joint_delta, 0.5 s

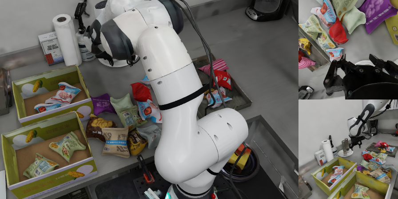R joints 11 47 -12 -92 -1 138 38, 688 -17 143, -1 -14 -99, 57 81 -12, 88. Camera -301 267 1103, 59 -25 -76, -40 -92 -1

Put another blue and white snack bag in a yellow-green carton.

R439584466566429478382500
